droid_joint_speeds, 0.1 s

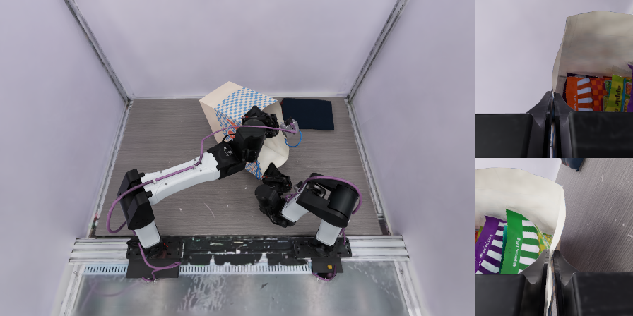R joints 57 100 19 61 78 88, 292 -141 106, 93 -36 -7, -20 -32 -93, 5. L joints -61 101 90 4 -41 64, 362 -64 364, 94 -34 -10, -21 -32 -92, 3. Camera -165 -12 972, 50 1 -87, 0 -100 -2

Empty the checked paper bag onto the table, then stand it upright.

[0.02, 0.28, 0.01, 0.36, 0.05, 0.00, 0.98, -0.04, -0.01, -0.16, 0.24, 0.02, 0.15, 1.00]
